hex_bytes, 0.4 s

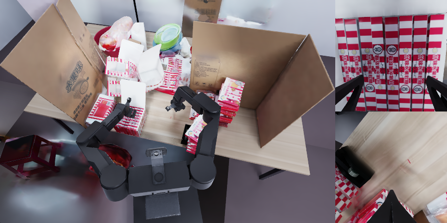R 40 1179 696, -11 99 -8, -55 1 83, 0. L -332 1207 687, 4 97 25, 96 3 -26, 94. Camera 1390, -2 86 51, 100 2 0

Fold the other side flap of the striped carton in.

800800800800800800FEF7F35368166B57E77B90D3
